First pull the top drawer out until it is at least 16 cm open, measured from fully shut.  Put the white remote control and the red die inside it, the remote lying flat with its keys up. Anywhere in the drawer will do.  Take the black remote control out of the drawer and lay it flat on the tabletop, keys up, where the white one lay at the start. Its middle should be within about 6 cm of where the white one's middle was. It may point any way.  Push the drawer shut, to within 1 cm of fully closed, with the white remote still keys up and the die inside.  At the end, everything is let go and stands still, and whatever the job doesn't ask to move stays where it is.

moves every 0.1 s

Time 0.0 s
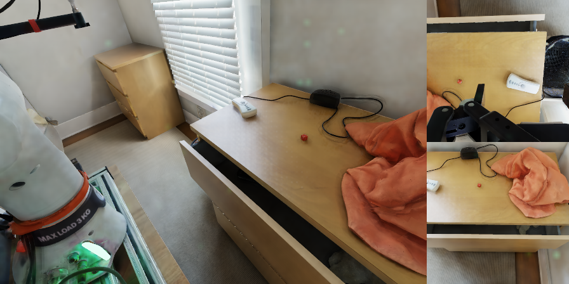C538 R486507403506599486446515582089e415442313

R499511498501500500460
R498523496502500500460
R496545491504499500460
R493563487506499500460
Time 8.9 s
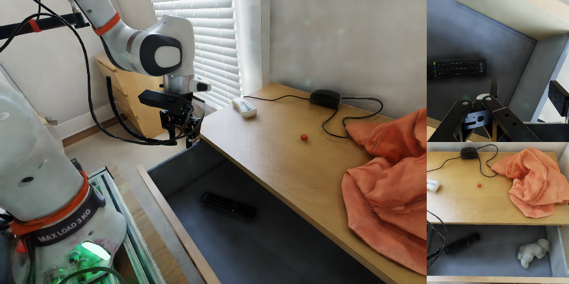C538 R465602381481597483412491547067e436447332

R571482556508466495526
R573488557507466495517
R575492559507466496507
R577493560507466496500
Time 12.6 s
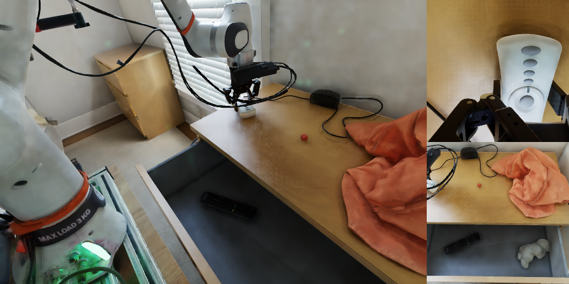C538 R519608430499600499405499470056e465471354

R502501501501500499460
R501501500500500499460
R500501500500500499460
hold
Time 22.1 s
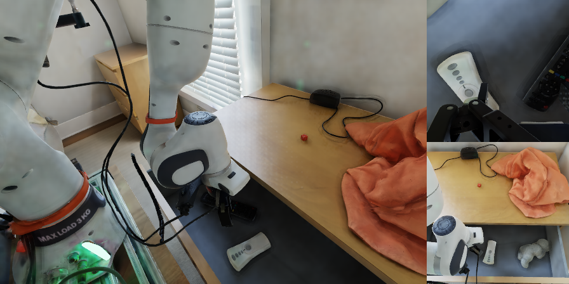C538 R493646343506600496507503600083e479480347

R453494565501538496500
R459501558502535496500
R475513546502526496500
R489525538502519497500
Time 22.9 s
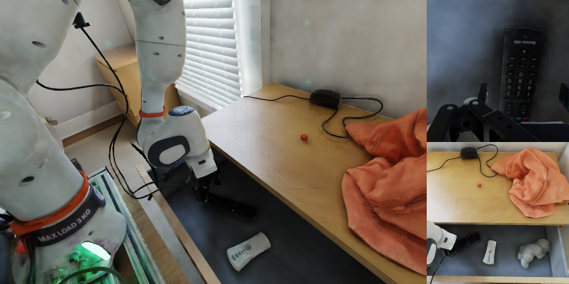C538 R482657366509599496544500590083e469490367

R511529506
R508517503
R505508503e498508505
R504503502e497503504
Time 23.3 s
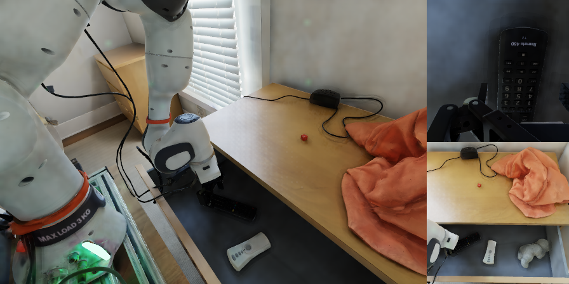C538 R484662367509599495546500589083e471497368

R503501503
R501501503
R500501503
R499501503
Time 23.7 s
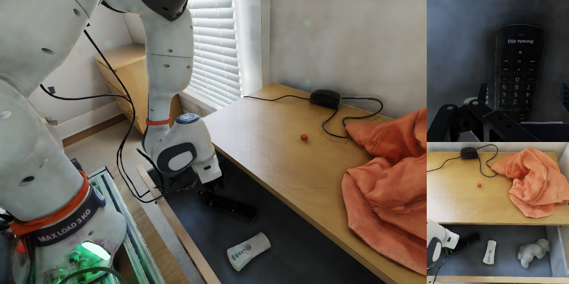C538 R485662367509599496546499589083e470497368

hold
hold
hold
hold
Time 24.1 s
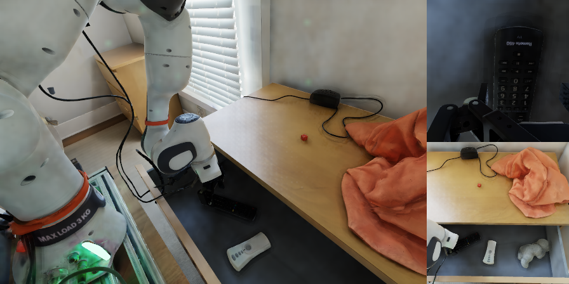C538 R484662368510599496545500589083e469497369

hold
hold
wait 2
R498505496500501500500
R497509492500503500500
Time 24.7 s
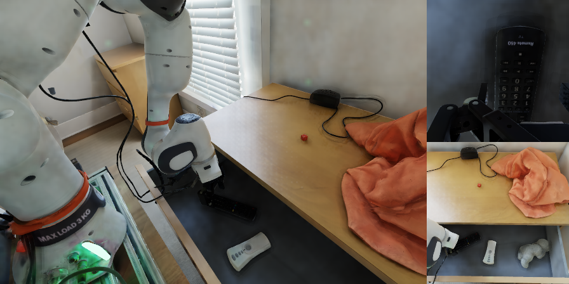C538 R484663367509599495546500589083e470497369

R497516492500503500490
R499520495500502499490
R502516498501501499488
R504511500
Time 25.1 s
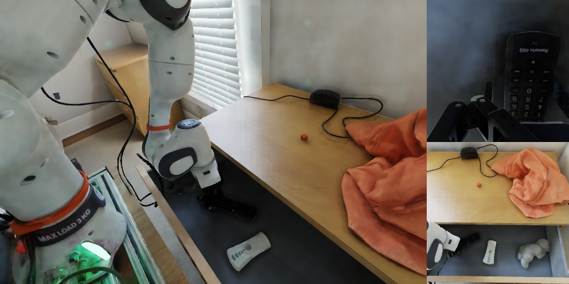C538 R483667365508599493547502588070e470501370

R504506501502501498493
R504502502
R504500501502501498460
R503499501502501499460
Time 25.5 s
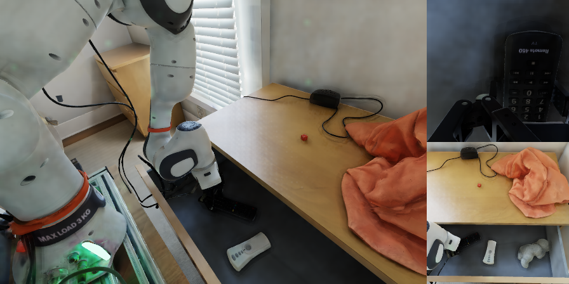C538 R483668365509599494547501588058e471503370

R502500501501501499460
R500500501501500500460
R499500501501500500460
R498500502501500500460
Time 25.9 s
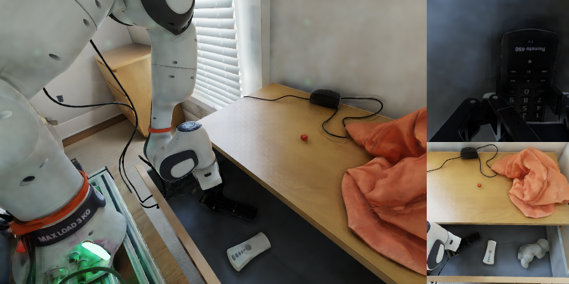C538 R484668365509599495548500588051e472503370

R498500501500500500460
R498500501
R497500501
R497500501
R498500501
R497488500
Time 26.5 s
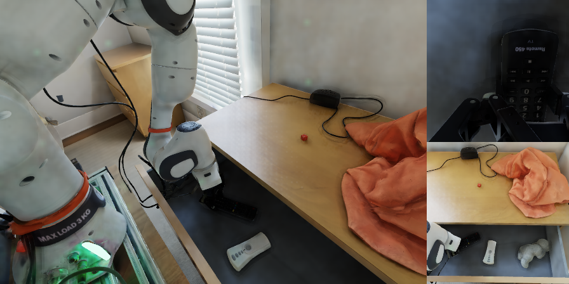C538 R484668366509599495548500588051e472503370

R497476499
R497463498
R498451497
R500456496
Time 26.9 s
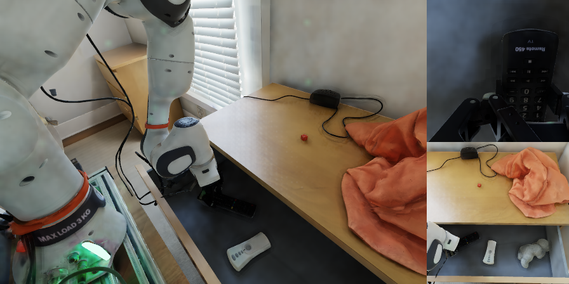C538 R483663366510599496548499588051e471498369

R499466496
R498477495
R498485494
R499489494
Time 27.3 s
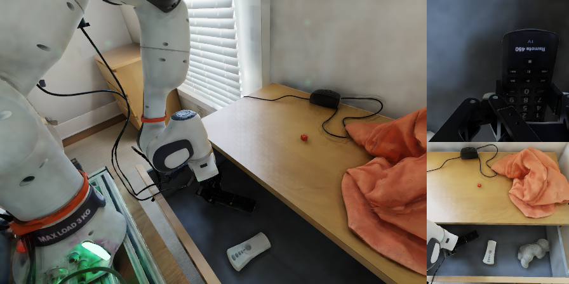C538 R483658366509599496548499588051e469493367

R500490495
R501490497
R502492498
R503494498
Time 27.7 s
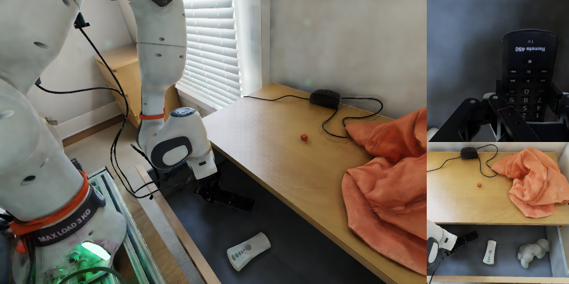C538 R482656366509599495548500588051e468490367

R503498497
R503500497
R502502498
R501503499
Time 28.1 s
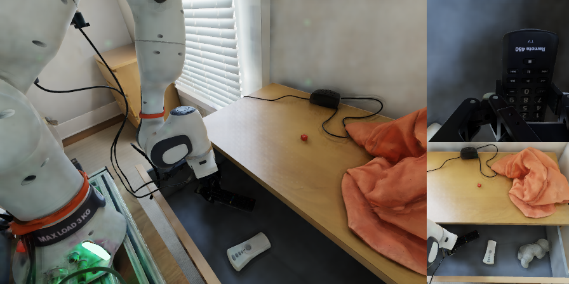C538 R483655365509599494548501588051e467489367

R500503501
R500503501
R500503501
R500503501
R500503501
R500503501
R500503501
R500502501
R500502502
R501501502
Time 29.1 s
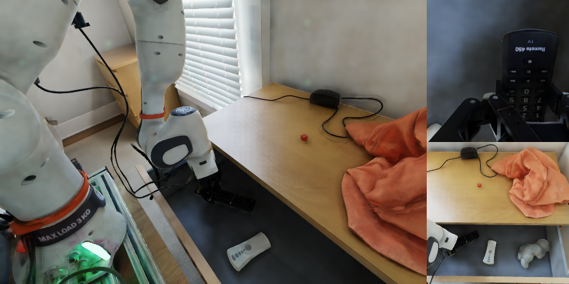C538 R483656365509599494548501588051e467490367

hold
hold
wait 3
R494492495501503502490
R490484490501507503490
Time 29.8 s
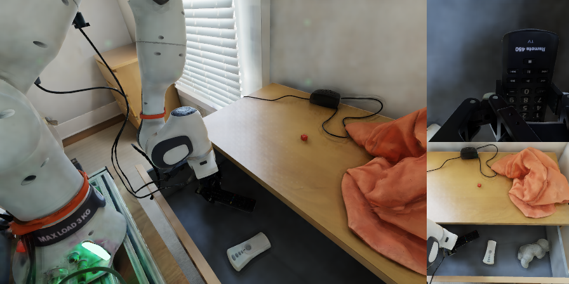C538 R483656365509599494548501587051e467489367

R480467479501515506490
R472450471501522508490
R467432473501525510490
R466419478501526510490
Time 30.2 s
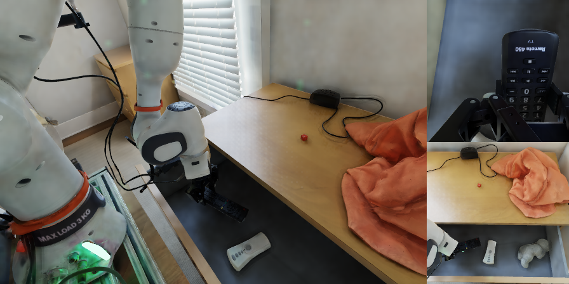C538 R477647358501600493563505578051e467479359

R470409497501519509490
R473403514502512507490
R475400529502506506490
R475399536502504505490
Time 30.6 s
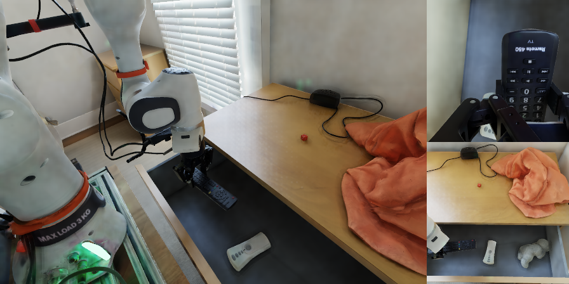C538 R473625362493600493570510570051e449457345

R476403543503503506490
R479407545503503507490
R497424548503495504490
R516438553503486500490
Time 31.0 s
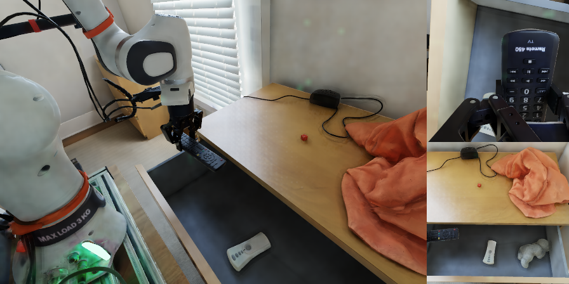C538 R469600378488599496567511573051e433444325

R537462559502477495490
R550481563500472493490
R559497564499469492490
R564507566498467491490
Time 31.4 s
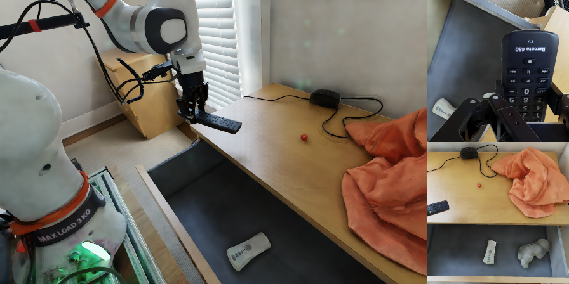C538 R481591396496600499546503589051e434445328

R566513567498467491490
R567514570498466490490
R565514567498468491490
R563513564499470491490
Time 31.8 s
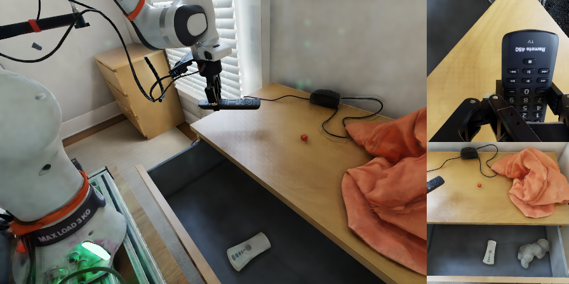C538 R497593416505600499515500599051e440452344

R552521552499478493490
R542529541499484495490
R529536528499491496490
R520539520500495497490
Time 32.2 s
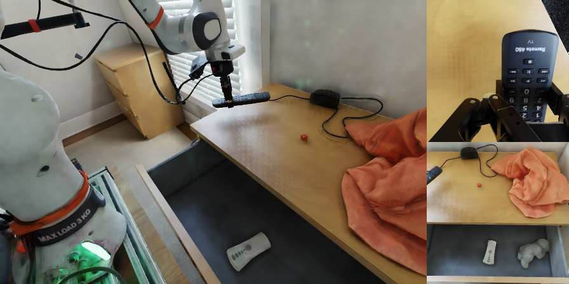C538 R507600427509600500499500600051e445460355

R514534513500497498490
R510527509
R509515506
R508506505
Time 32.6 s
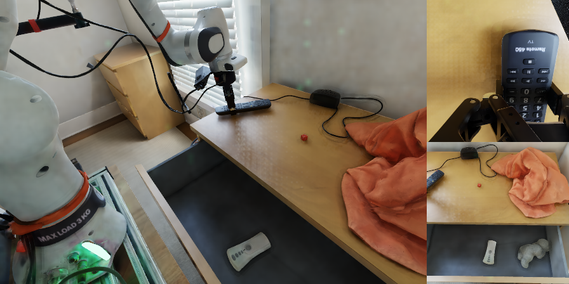C538 R508608428510600499498501600051e448466360

R507500504
R507498504
R505499502
R504500501
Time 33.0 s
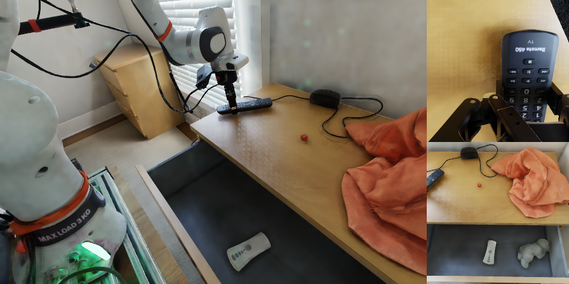C538 R510608429510599500497500600051e449466360

hold
hold
hold
hold
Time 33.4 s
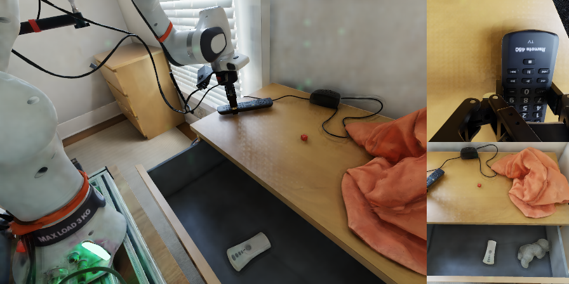C538 R510608429510599500497500600051e449466360

hold
hold
hold
R500500500500501500526
R500500500500501500526
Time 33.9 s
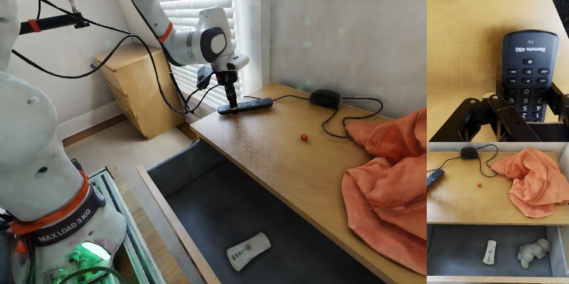C538 R510608429510599500497500600055e449466360

R499500499500501500526
R499500499500501500519
R499501498500501500509
R499501498
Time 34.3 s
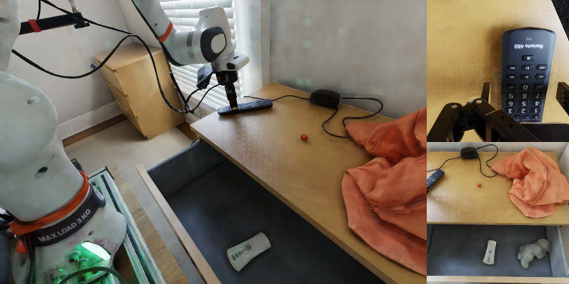C538 R511608430510599500497500600077e449466360

R499501498
R499501498
R499501498
R499501498
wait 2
R500489500
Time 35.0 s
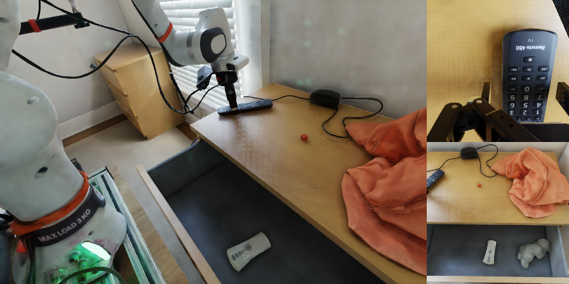C538 R510608429510599500498500600077e449466360

R500478500
R503466496
R507457491499499501500
R517461474498497502500
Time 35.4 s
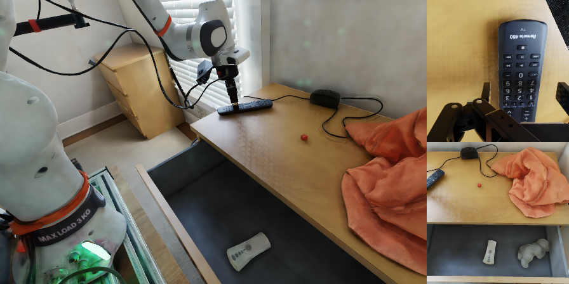C538 R512602430511599502498499600077e449464358

R526469461498494503500
R538481444498492504466
R546490434498490505466
R549495430498490506468
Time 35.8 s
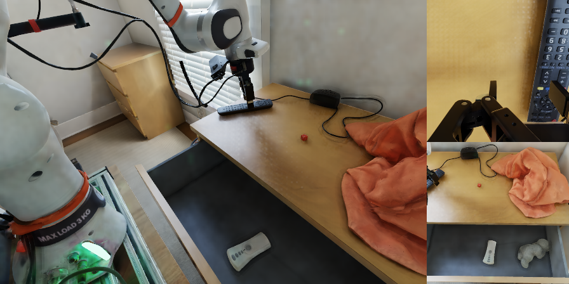C538 R526597415510599500492501600058e452461351

R548497431499489507479
R547497435500489508489
R545497439500489508500
R545498444501489508500
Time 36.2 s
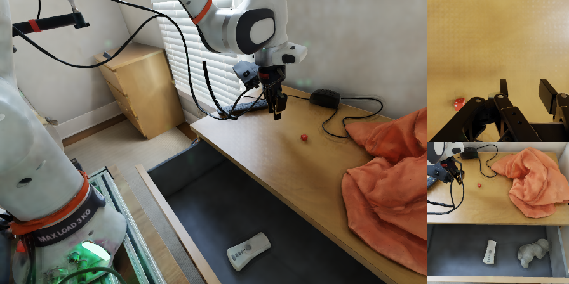C538 R543597392507600499483502599042e460461344

R547499448501489508500
R542509458501491507500
R537518467501493506500
R526523482502495505500
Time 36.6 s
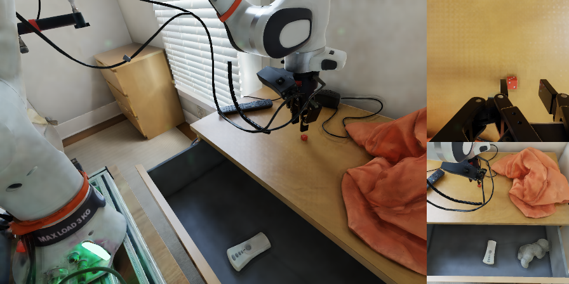C538 R556599375503600498476503597042e466463339

R516523494502496504500
R509516504503497503500
R505508509503497503500
R504502511503498502500
